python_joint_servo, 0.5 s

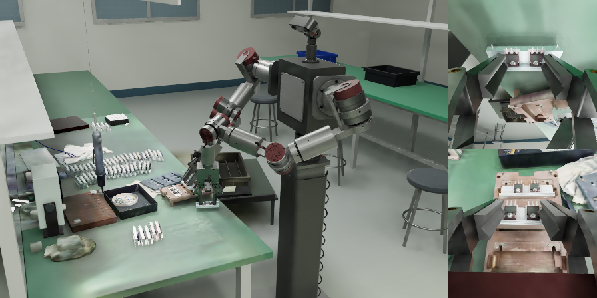R joints 143 -99 -123 -78 -3 91 45, 474 -51 78, 67 13 -73, 14 -99 -5, 44. L joints 24 96 -47 -47 -57 87 -128, 428 81 36, -9 -35 -93, 96 -27 0, 44. Camera 930 1679 871, -32 -88 -34, -94 34 0
right.servo_j([2.501, -1.729, -2.154, -1.365, -0.044, 1.592, 0.787])
right.gripper.move(0.044)
left.servo_j([0.414, 1.677, -0.819, -0.817, -0.995, 1.522, -2.227])
left.gripper.move(0.044)

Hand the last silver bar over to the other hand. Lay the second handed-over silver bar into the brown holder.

right.servo_j([2.498, -1.720, -2.167, -1.376, -0.041, 1.592, 0.795])
right.gripper.move(0.030)
left.servo_j([0.415, 1.663, -0.784, -0.819, -1.027, 1.505, -2.231])
left.gripper.move(0.030)
